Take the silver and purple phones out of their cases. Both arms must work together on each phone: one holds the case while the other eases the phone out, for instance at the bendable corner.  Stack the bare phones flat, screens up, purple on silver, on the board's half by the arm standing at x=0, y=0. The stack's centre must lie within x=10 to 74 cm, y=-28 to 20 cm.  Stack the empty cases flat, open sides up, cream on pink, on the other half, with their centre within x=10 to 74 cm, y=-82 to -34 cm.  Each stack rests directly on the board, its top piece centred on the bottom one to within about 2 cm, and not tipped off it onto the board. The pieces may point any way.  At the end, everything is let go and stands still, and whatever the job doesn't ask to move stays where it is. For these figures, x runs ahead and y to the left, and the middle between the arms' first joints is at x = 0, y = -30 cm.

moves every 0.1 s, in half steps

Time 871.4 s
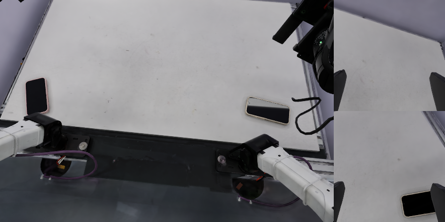C566 R573582328537532587589516457095 L441571363529512595583447481094

R500518498484488483500
R497538496467476464500
R502568498444464443500
R504590499428456430500
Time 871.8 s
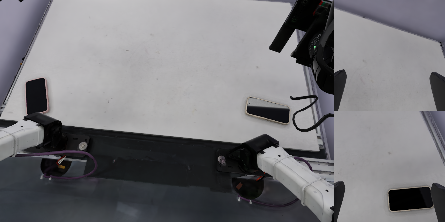C566 R573586328534537586592503462095 L441571363529512595583447481094

R507610505414448425500
R505618507406440424500
R505620507406430433500
R505618505407424440500
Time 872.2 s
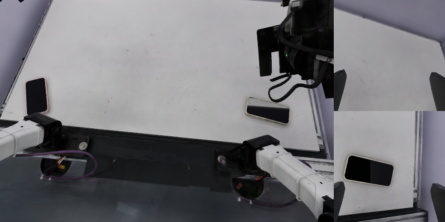C566 R575605329532564569590457498095 L441571363529512595583447481094

R505616505409420452500
R503614506413416460500
R502614508417412473500
R501614506419410483500
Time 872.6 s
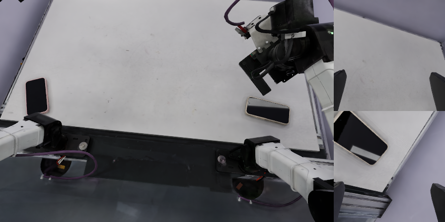C566 R576621330527584548576451543095 L441571363529512595583447481094

R502612508426408494500
R500610510432408505500
R503612514441416513500
R504610522453426521500
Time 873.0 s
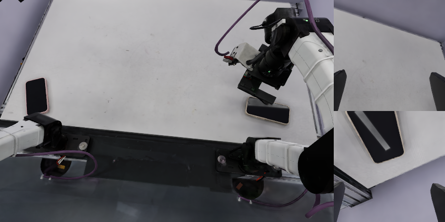C566 R578640329515598516551478583095 L441571363529512595583447481094

R503606518465444521500
R502604512474458521500
R496582501485472515500
R493560497492482512500
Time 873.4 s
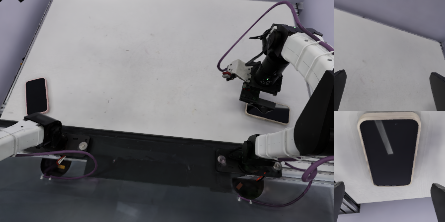C566 R580658329503600497534501594095 L441571363529512595583447481094

R492532502500488508500
R493514503501492506500
R494506503501496504500
R496504501
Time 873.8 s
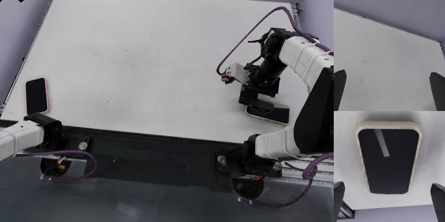C566 R579660329502600498531501595095 L441571363529512595583447481094

R495504497
R495504497
R495502495
R497502494
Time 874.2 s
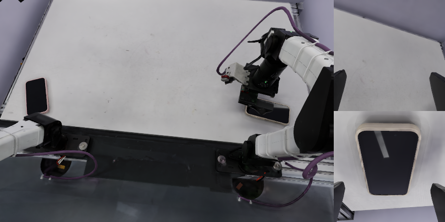C566 R579660329501600498530501595095 L441571363529512595583447481094

R497502496
R499500496
hold
hold
R510512512506498499500
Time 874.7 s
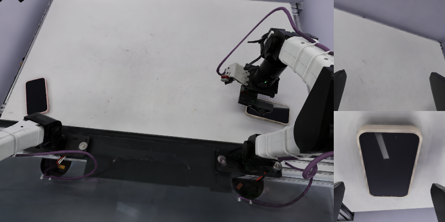C566 R579661329500600498530502595095 L441571363529512595583447481094

R519526523510496498500
R526548517508498498500
R529562511506500499500
R522562506504500499500
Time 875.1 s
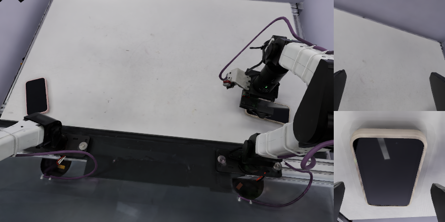C566 R582668328500600497530503595095 L441571363529512595583447481094

R513554506502498500500
R507536513
R503526514506498499500
R502516512506500499500
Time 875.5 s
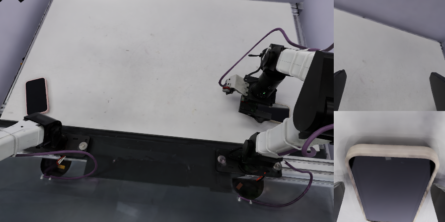C566 R583674327500600496530504595095 L441571363529512595583447481094

R503512507
R503508507
R503506507
R501506506
R501506506
R501506506
R501506506
R501506506
R501506506
R501506506
R501506506
R501506506
R501506506
R501506506
R501506506502500500475 L509498504512506518500
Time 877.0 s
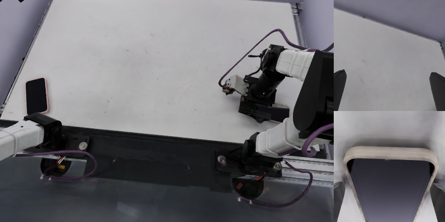C566 R583675328500600497530503595091 L441571363529512595583448481094

R501506506502500500475 L518496511526510538500
R500506502502500500460 L553514512536524562486
R499504496498500500460 L584530512545536577486
R497504486494500501460 L611548507555544585477
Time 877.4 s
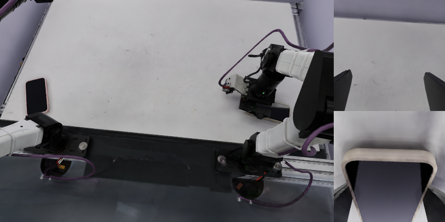C566 R583675329500600499530501596075 L450575362541509591589473462080

R496504480490500502460 L621554505562546590487
R492490471488510502490 L626556496572546588479
R489476463486520503490 L628548488581546584487
R481450477486548503490 L628544476590544575479
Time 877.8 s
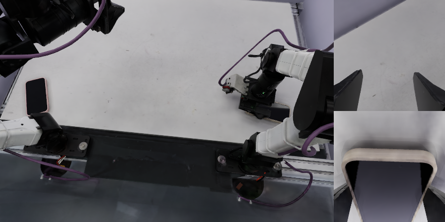C566 R583675328500600498532502595075 L471590359563510577574523437057

R473422489489574504490 L628540465594544567487
R461400522490602502490 L627540453599544560478
R452392556495622497490 L626538443604544553487
R437400565493636497490 L623540430609544546479
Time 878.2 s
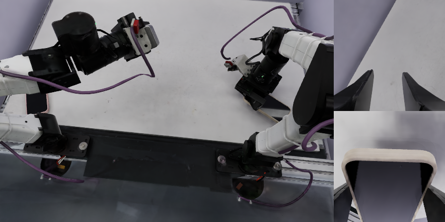C566 R579664334497600496568505573075 L493606350580510560537569438033

R428410559490646500490 L621536418611544538487
R420418552488650500490 L616550405608544532479
R416420553487652498490 L612564395603546529487
R416428551487638498490 L606576404588540524481
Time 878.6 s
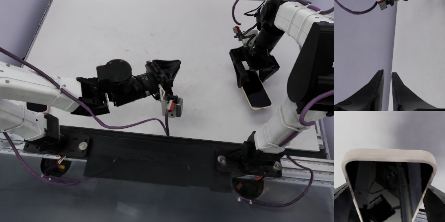C566 R569656346495600496598506517075 L512624335591511540501595470009

R418432548490624500490 L602582417573534519489
R433444535492594500490 L602556450551522509495
R448450524494570499490 L603528476534514498500
R467460510496544499490 L602478501523506483500
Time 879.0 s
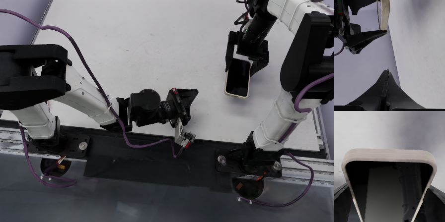C566 R561652352493600496597505477075 L524644327593520531481598491000

R480464502498528498490 L594456511514502477500
R487468498500516498490 L563460508509500482500
R491468498500510500490 L540468507506500487500
R492468500502506500490 L519472503504500489500
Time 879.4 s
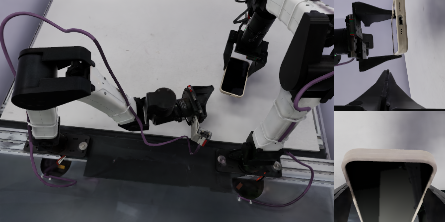C566 R559651352493600494594504467075 L536641329594513531488599496000

R492470500 L513478502504500491500
R494472501 L508480500502500491500
R494478501 L508480500502500491500
R498484498 L508478500502500491500
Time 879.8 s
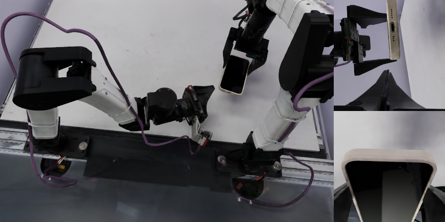C566 R558649353493600494594504466075 L537641329594513531488599496000

R500490498 L508478500502500491500
R500492500 L506480501502500491500
R500494502 L504486499
R500496502 L502494500
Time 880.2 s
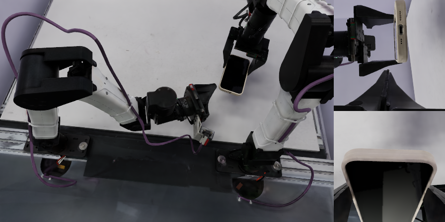C566 R558648352493600495594504465075 L537639329595509531492600497000

hold
hold
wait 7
L504500501
L511500502500500498500
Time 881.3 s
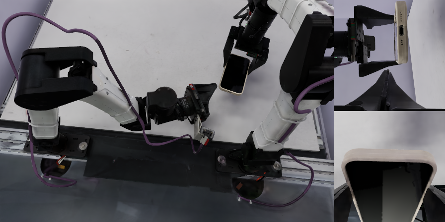C566 R558647353493600495594505465075 L538638329595508531492600498000

L519502504497500496500
L526508509497500496500
L522506510
L518504511497500494500
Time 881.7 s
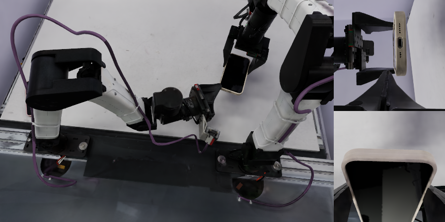C566 R558647353493600496594505465075 L542639330595507531493600498000

L507498507
L503496506
L499496504
L499496504
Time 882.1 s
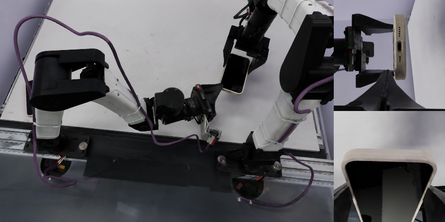C566 R558647353493600496594505465075 L543640330595507531494600498000

L499496504
L499498504
L499498504
hold
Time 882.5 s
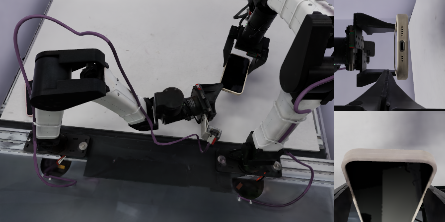C566 R558647353493600496594505465075 L543639330595506531495600497000

hold
hold
hold
hold
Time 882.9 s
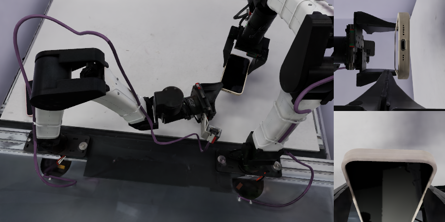C566 R558648353493600496594505465075 L543639331595505531496600496000

hold
hold
L500500500500500502526
L500500500500500502526
L498500498500500502525
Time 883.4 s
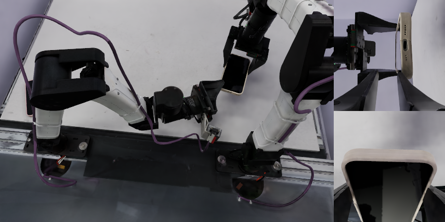C566 R558648353494600496594504466075 L543639331595505531496600496024

L498502498
L496504499
L495506497
L495506497500500502506
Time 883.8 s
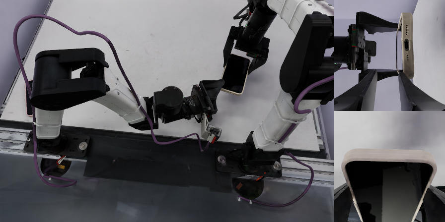C566 R558648353494600496594504466075 L543638331595504531496600497027

L495506497501500504506
L495506497501500504505
L495510497
L495510497
L496510499
L496510499501498504506
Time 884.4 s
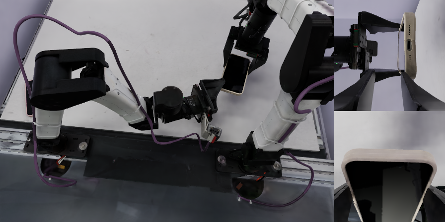C566 R558648353494600496594504466075 L543638331595504531497600497031

L494510499501498504506
L496510499499498504505
L494512501
L496512501
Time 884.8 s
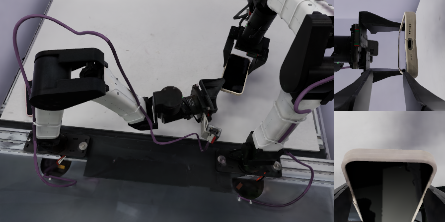C566 R558648353494600496594504466075 L542638331595504531496600497036

L498510500
hold
L500492502
L500488502
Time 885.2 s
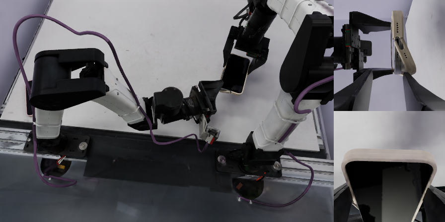C566 R558648353494600496594505466075 L542640331595508531493600497036

L500488502
L500488502
L500488502
L502488502
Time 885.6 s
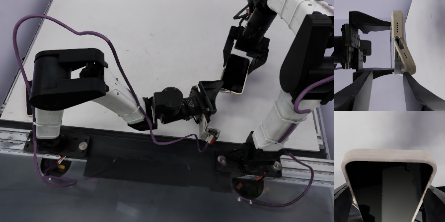C566 R558648353494600496594505466075 L542641331595508531493600496036

L502488502
L502488502
L502488500
L502490500
L502490500
L502490500
L502492500
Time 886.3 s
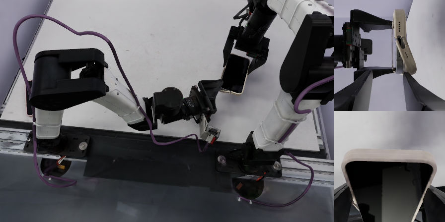C566 R558648353494600496594505466075 L542640331595507532494600496036

L502492500
L502494500
L502496500
L502496500
L502496500
hold
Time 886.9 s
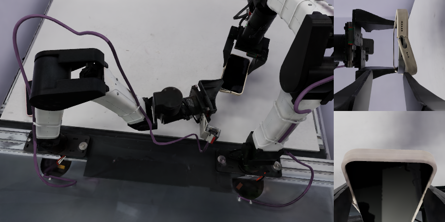C566 R558648353494600496594505466075 L542639331595506532495600496036

hold
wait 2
L504502501
L507502503
L505502503
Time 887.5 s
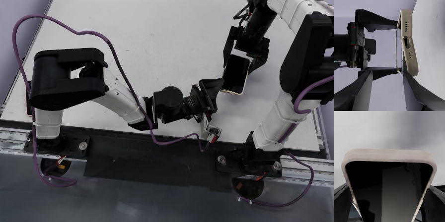C566 R558648352494600495594504466075 L542638331595505532496600496036

L503506504
L502508502500502502511
L502508502501502504511
L504510499501502504513
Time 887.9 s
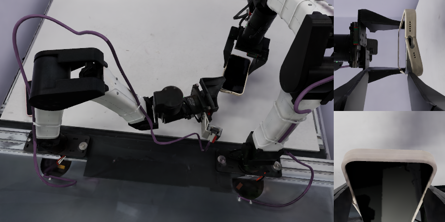C566 R558648352494600495594504466075 L542638331595504532497600496046

L504514499501502506506
L504514499
L506516501
R496498501 L506516501
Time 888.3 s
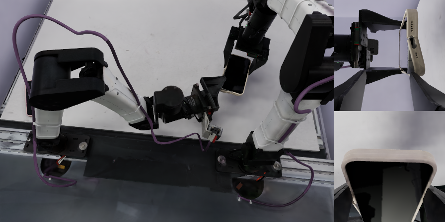C566 R559648353495600496594503466075 L543637331595504532497600497051

L506514501
R496498501 L504514499
R496498501 L504514501
R496498501 L504514501
R496498501 L504514499
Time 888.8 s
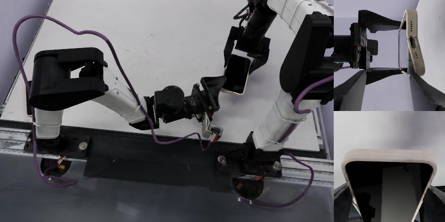C566 R559648353495600496594503466075 L543637331595504532496600497051

R496498501 L504514499
R496498501 L502514500
R494498501 L502512500
R494498499 L502512500
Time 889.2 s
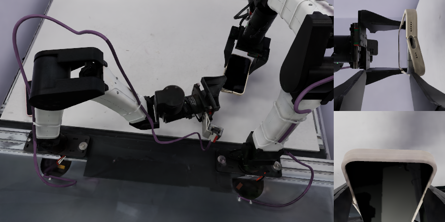C566 R559648353495600496594503466075 L543637331595505532496600497051

R496500499 L502512500
R496500499 L502512498
R495500497 L502512498
R495500497 L501512496
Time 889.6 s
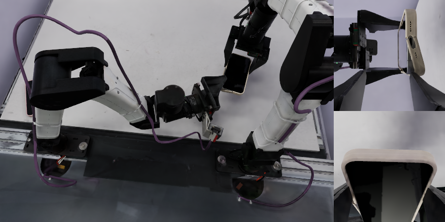C566 R559648353495600497594504466075 L543638332595505532496600498051

R495500497 L501510496
R495500495 L501508496
hold
R507502503 L498488500
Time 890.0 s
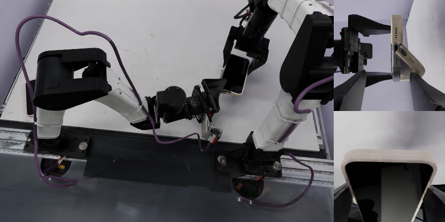C566 R557647352492600495594506466075 L544640331595508530493600497051

R507502505 L498488500
R507502505 L502488502499498494490
R507502505 L507490505499498494490
R505502505 L512490508499498494492
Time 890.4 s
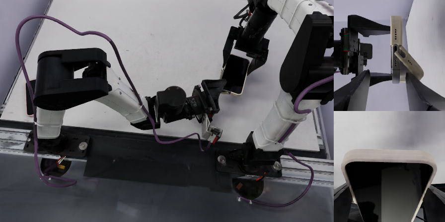C566 R557647352492599494594506465075 L544640331595507530493600497042

R507502507 L516490509499498494500
R507502507 L514496508499498494494
R507502507 L511498506501498494494
R505502507 L507508505501498496487
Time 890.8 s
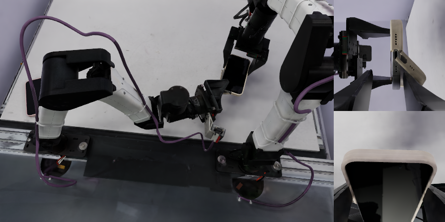C566 R558647352493600494594504465075 L546641332595507530494600497035

R503502506 L505514503501498496491
R501502506 L500514502501498496480
R499500504 L500512502501498496486
L498510502500498498483
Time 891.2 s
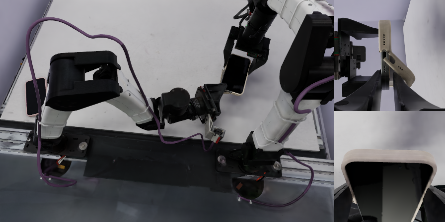C566 R558647353494600495594504466075 L547644332595507531493600496013

L498500502501498496492
L498498502501498496488
L498502502500498498493
L498502502500498498493
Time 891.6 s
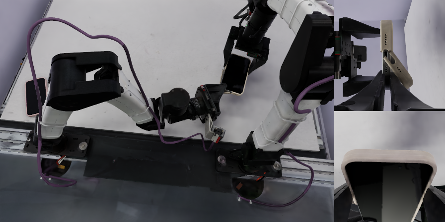C566 R558648353494600496594504466075 L547644332595506531494600497008

L496502503500498498493
hold
hold
hold
hold
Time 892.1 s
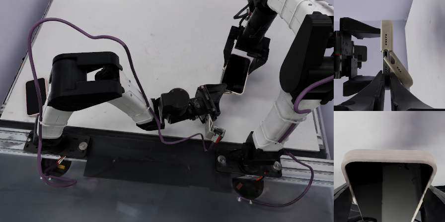C566 R558648353494600496594504466075 L547644332595506531495600497008

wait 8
L498510500502498510493
L496520501504500520493
L496514501505500526493
L496508501508500531493
L496502501509500537493
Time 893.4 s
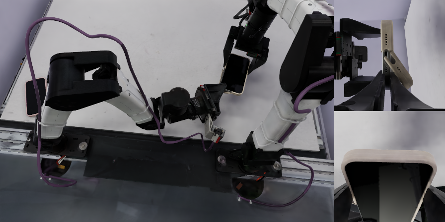C566 R558648353493600496594505466075 L546644332595507531493600498008

L498498500509502539493
R504500497 L500488500511502535493
R506500497 L504478499510502531493
R506500497 L502462502508502519493
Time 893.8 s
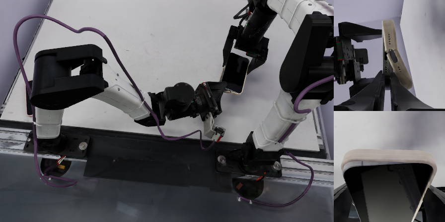C566 R557648353492600496594506466075 L546642333593518531481598500008

R506500497 L500446502506500509493
R506500497 L500444498504500499493
R507500497 L498442492502500489493
R509500496 L502448489502500487493
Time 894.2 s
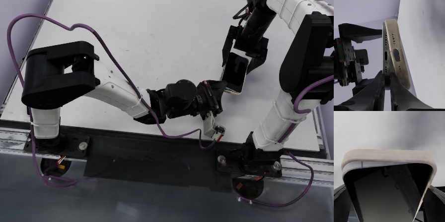C566 R557648353492600496594506466075 L546641332592522531477597500008

R510500498 L503454485501502485493
R510500498 L501454485501502485493
R508500500 L502454487504502487493
R506500501 L502456489506502489493
